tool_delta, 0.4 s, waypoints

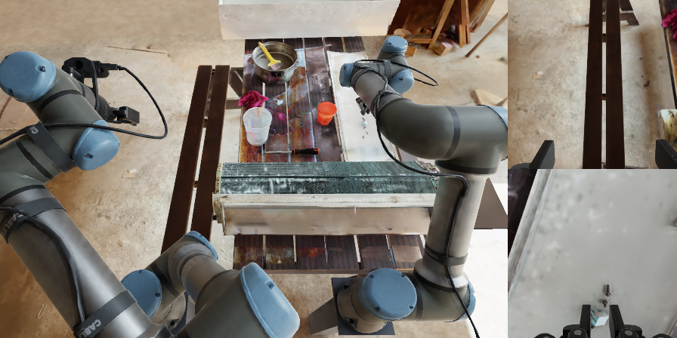R 462 931 855, 0 100 0, 94 0 35, 19. L -345 581 496, 0 88 48, 100 0 0, 87. Camera 997, 0 85 52, 100 0 0

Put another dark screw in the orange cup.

R495511518500500500499
